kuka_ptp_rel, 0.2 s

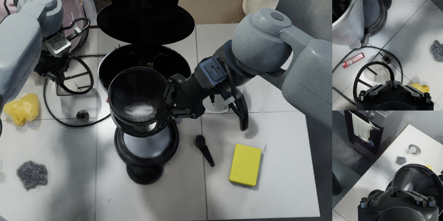R joints 73 54 -97 94 66 1 -66, 424 14 375, -14 56 -81, 81 54 24, 2. L joints 131 71 -65 -51 -36 -35 73, 598 268 166, -16 3 -99, -65 75 13, 3. Camera 121 4 1244, 35 -1 -94, -3 -100 0

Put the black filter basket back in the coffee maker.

R: PTP_REL {A1 -2.32, A2 -0.33, A3 -1.10, A4 0.89, A5 -1.94, A6 1.65, A7 2.99}
R: GRIP(0.0)
L: GRIP(0.0)
